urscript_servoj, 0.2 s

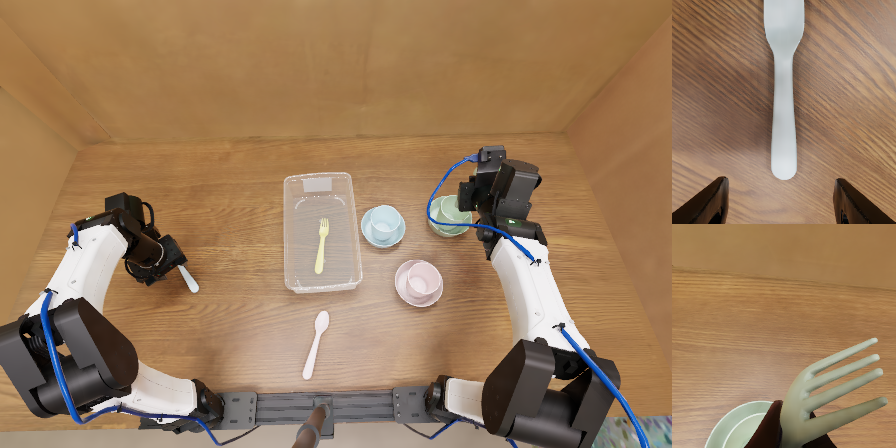R joints -14 89 65 -11 -4 -13, 455 -352 208, 81 -14 -57, -5 -99 16, 7. L joints 21 102 74 -61 0 -17, 305 361 81, 1 0 -100, 61 -80 1, 52. Camera 67 -33 814, 43 0 -90, -3 -100 -1
servoj([-0.2521, 1.5463, 1.1327, -0.1918, -0.0764, -0.2313]) # right
rq_move(236) # right
servoj([0.3722, 1.7722, 1.2983, -1.0623, 0.0009, -0.3044]) # left
rq_move(114) # left

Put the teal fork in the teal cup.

servoj([-0.2543, 1.5996, 1.0136, -0.0318, -0.0871, -0.2304]) # right
rq_move(255) # right
servoj([0.3710, 1.8126, 1.2087, -0.9453, 0.0011, -0.3013]) # left
rq_move(113) # left
